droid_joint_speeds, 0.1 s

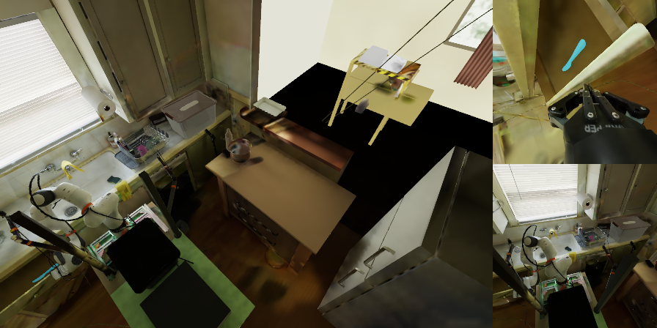R joints 24 59 54 -146 -147 106 48, 68 496 -117, 46 59 -66, -43 -50 -75, 1. Camera -1226 -92 1649, 43 -48 -77, -74 -67 0

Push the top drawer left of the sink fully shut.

[-0.02, -0.15, -0.13, 0.12, 0.08, 0.11, -0.40, 1.00]
